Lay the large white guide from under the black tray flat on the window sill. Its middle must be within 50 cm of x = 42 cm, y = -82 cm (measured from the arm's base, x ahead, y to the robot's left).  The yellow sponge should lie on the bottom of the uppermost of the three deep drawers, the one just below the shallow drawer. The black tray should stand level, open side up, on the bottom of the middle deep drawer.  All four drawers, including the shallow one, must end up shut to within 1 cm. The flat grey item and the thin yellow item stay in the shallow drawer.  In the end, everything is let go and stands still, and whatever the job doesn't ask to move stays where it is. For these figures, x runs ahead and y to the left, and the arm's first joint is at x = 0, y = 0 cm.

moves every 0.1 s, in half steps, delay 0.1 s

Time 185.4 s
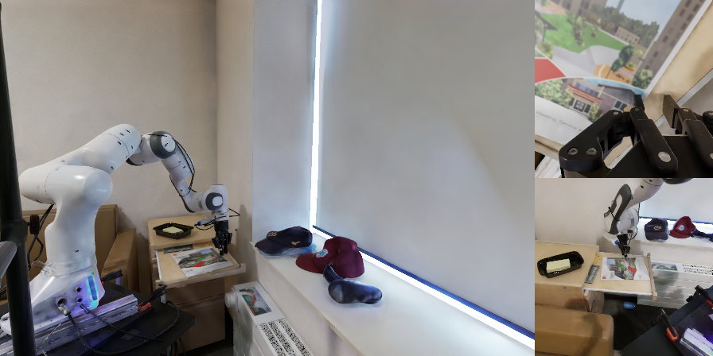C507 R445645577510598486550507586026e386508507

R502484470
R501486474
R501490476
R501494476504496504500
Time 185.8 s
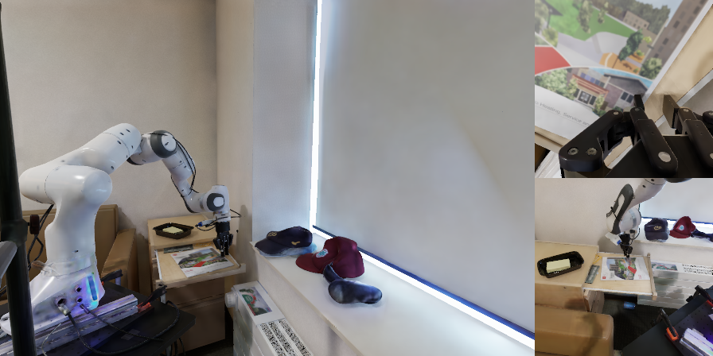C507 R447645574509598485550509586026e387508506

R501496476504496502500
R499494482506496502500
R497492486506498502500
R495492488506498502500
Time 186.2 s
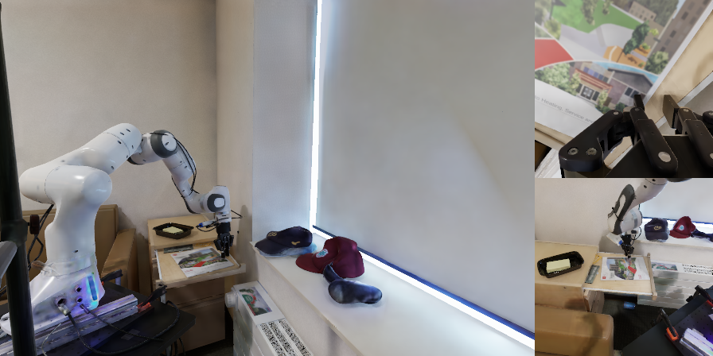C507 R448645573509598484550509586026e387507506

R495492488506498502500
R495492488506498502500
R493492488506498502500
R491492486
R487494487
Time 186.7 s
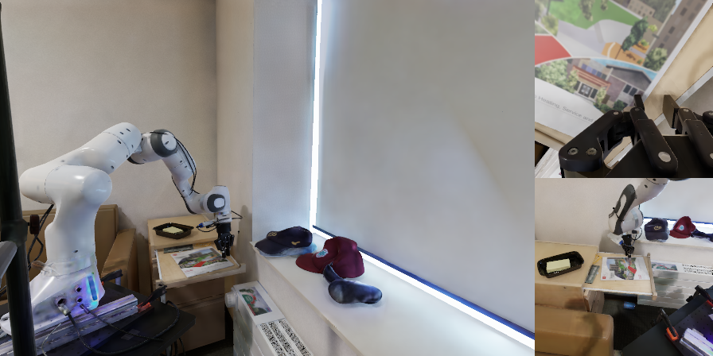C507 R449645572510599486549507587026e388506506

R487496491
R492498494
R496502498
hold
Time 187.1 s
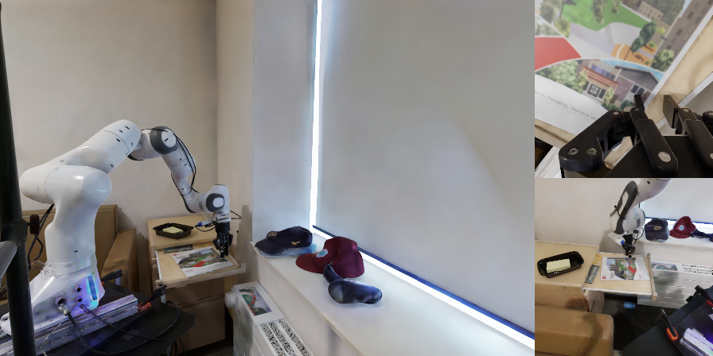C507 R447644571508599487549507587026e388504505

R504504502
R506504502
R506504502
R506504502
R504504502
R504504502
R504504504
R504504504
R504504504
R504504504
R504504504
R504504504
R504502504
R502502502
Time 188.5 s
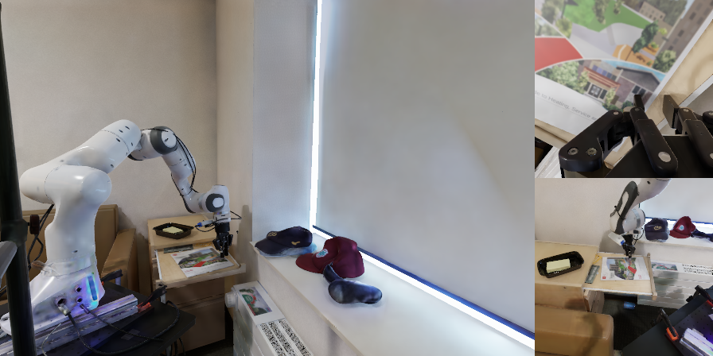C507 R447644571508599487548507587026e388504505

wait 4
R500500498
R500506498
R500510498
R500516498
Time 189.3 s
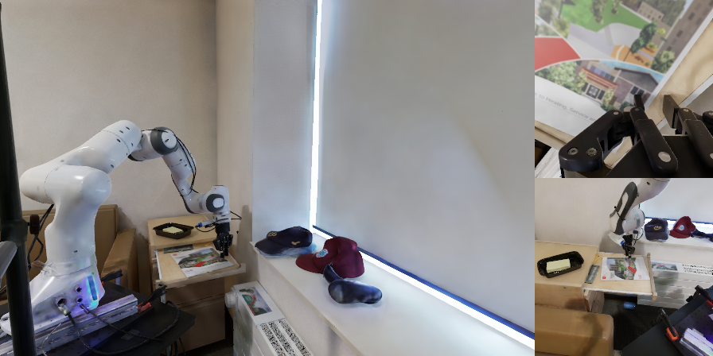C507 R447645571508599487548507587026e388504505

R500516498
R500514500
R500512502
R500514502
R494514498
R490514495
R483514489
R477516485
R469516482
R461512476
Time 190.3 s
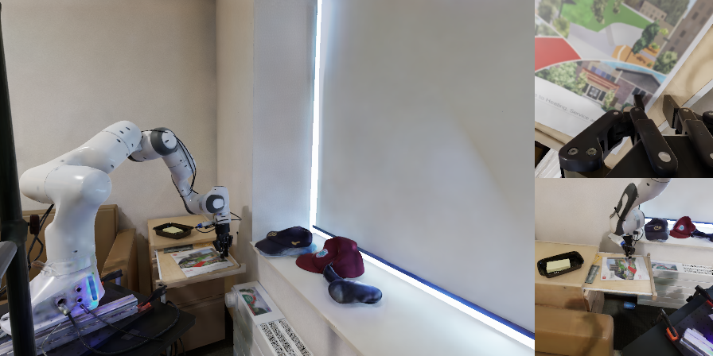C507 R447645571508599487548507587026e388505505

R452510471
R444508463
R436508457
R429506454496502504500
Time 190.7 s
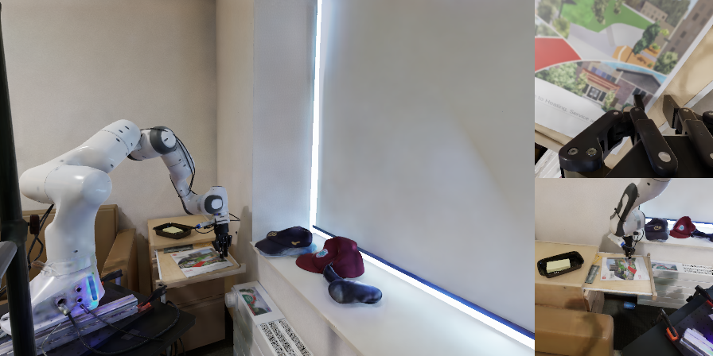C507 R446645571510599489548505588026e387503505

R429504450496502504500
R431502448496502504500
R433500448496504504500
R433500448496504504500
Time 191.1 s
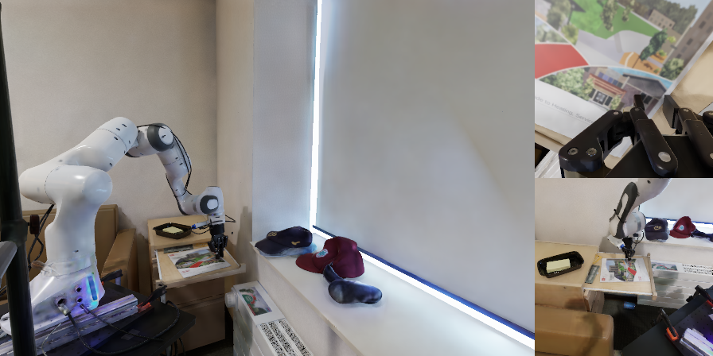C507 R440645568510599488547506588026e384500504

R435500447
R437502447
R437498449
R437498449
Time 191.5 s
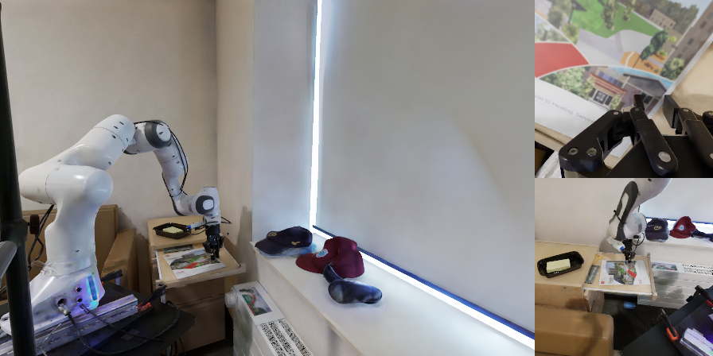C507 R436645565510599488548506588026e382498504

R437496447
R437496449
R437496449
R439498449
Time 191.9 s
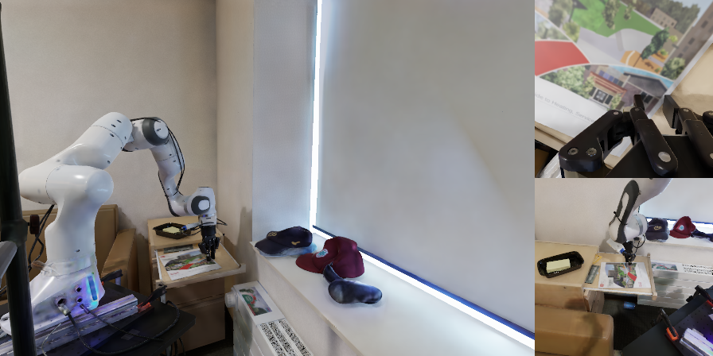C507 R431645562509599488548506588026e380495503

R439498451
R439502449
R439502449
R439502449
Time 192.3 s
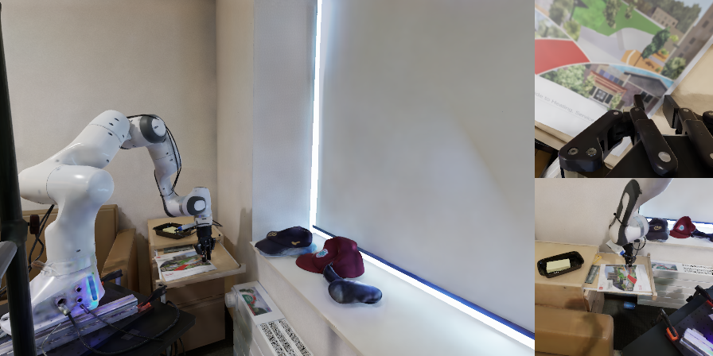C507 R426645560510599488547506588026e378493502

R439498447
R437496445
R437494445
R439496447
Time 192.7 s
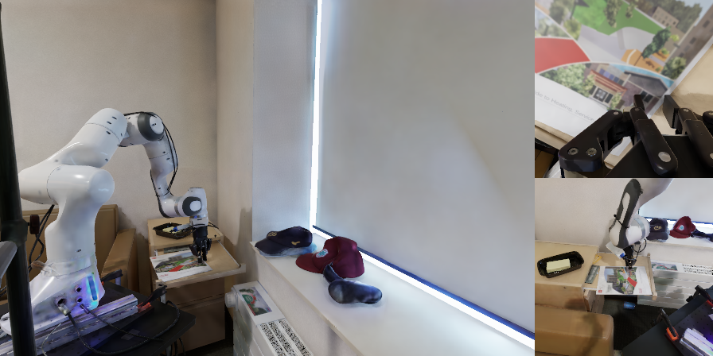C507 R422645557510599488547506588026e376491502

R449496455
R460498460
R472462469
R480424473500504502500
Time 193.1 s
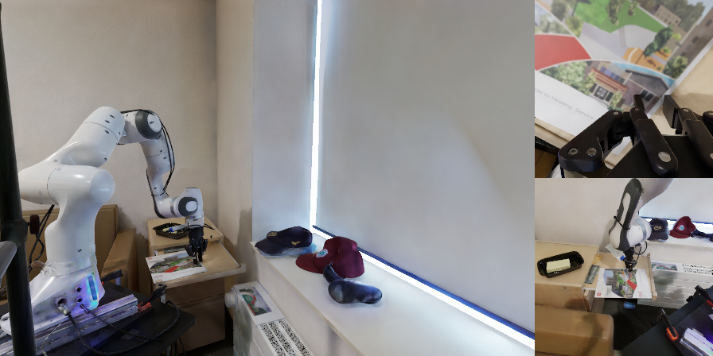C507 R418645554509599488547507588026e374488501

R485388479
R491360478
R489384475
R484420469
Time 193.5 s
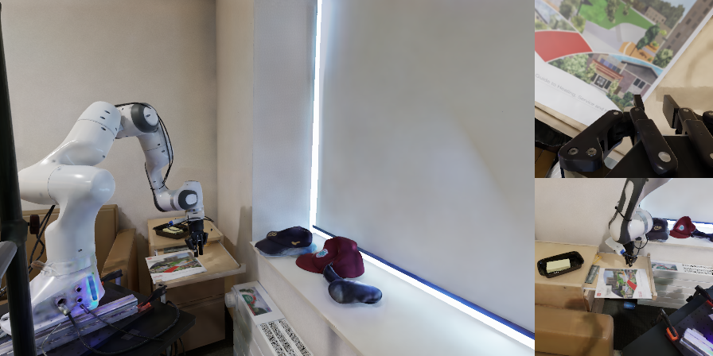C507 R419632556510599490547505588026e373482496

R480460463494502502500
R480488461494502500500
R500500500500500500500
R500500500
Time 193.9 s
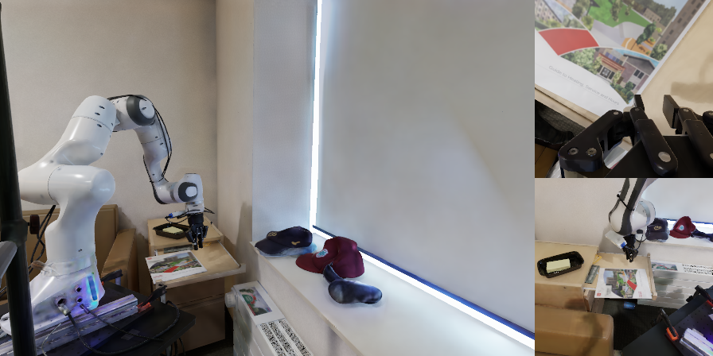C507 R418628555509599490547505588026e373478493

R502498502
hold
hold
hold
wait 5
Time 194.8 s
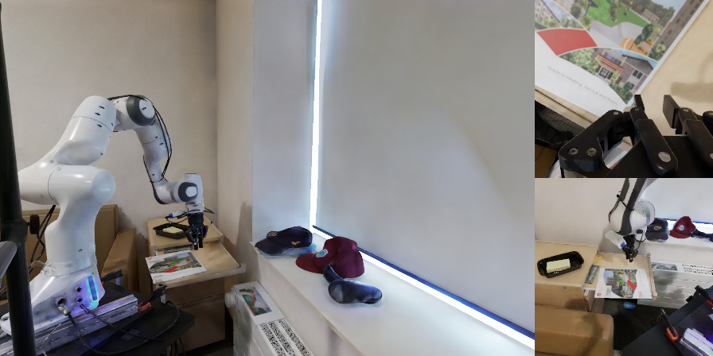C507 R418628556510599490547504588026e373478493

hold
R498500496
hold
hold
hold
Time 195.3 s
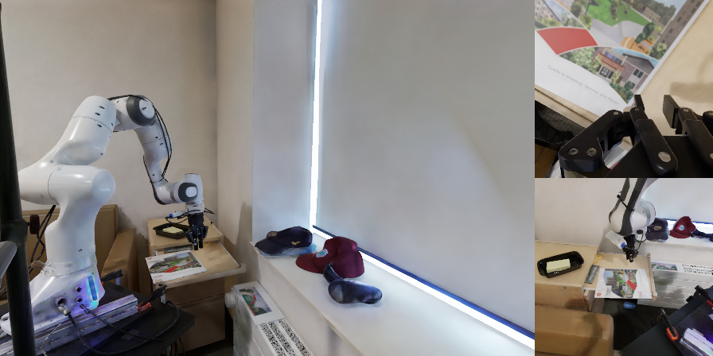C507 R419628556510599490547504588026e373478493

hold
R498498502
R498498502
R498498500
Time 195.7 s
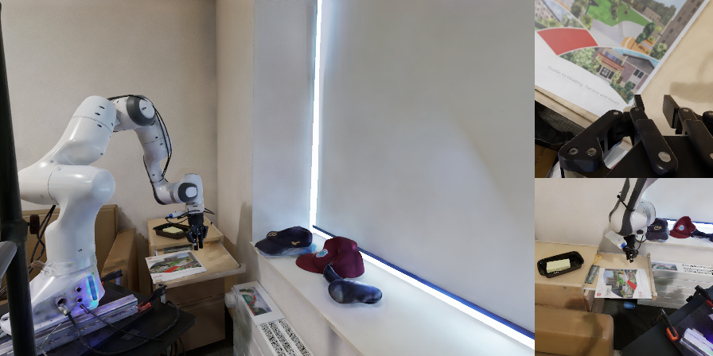C507 R418629556509599490548504588026e372478493

R498498500
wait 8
R481492485486478499500
R464488472472458498500
R449484455458442496500
R445478447452436495500
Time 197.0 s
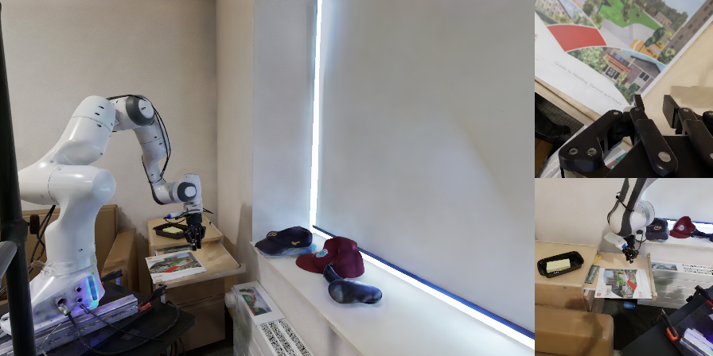C507 R415629554510598486537510592026e371477493

R449476447450432493500
R457474446450432493500
R465472448449430491506
R469472450449430491506
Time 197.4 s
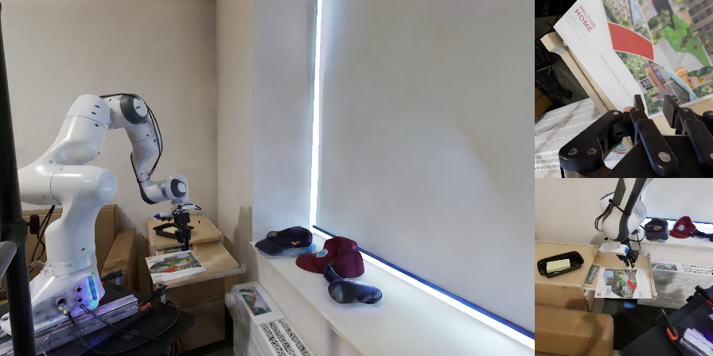C507 R403626545520592467501534594028e364476492

R469472452449430491506
R465472454449430491500
R464472456449430491500
R464472456451430491500
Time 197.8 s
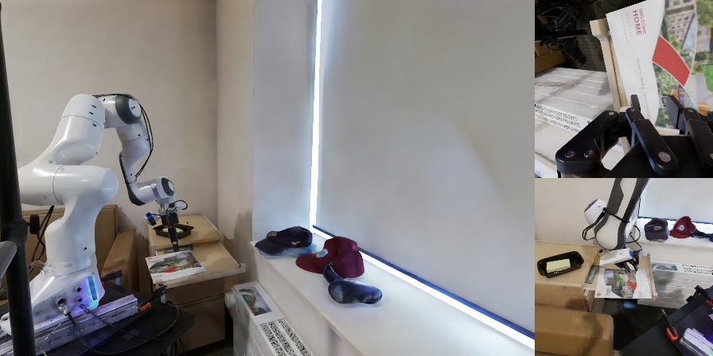C507 R397624539534584457474552581034e358476492

R465472454451428489500
R465474454451428489500
R465472454451428489505
R466472456453428489505
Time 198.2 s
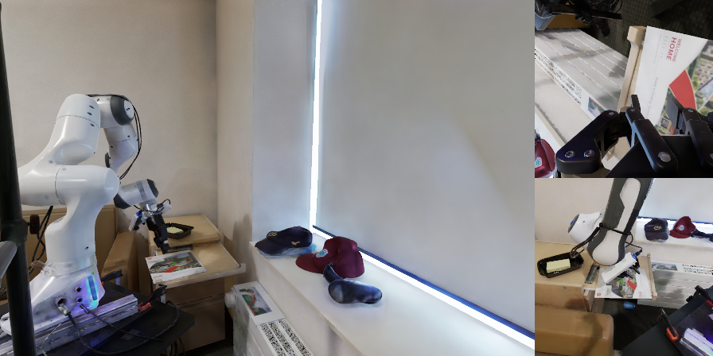C507 R387622531553571454448570548035e350476491

R468476460453428489505
R468480462453428489500
R472502467453428491500
R475524475455428490500
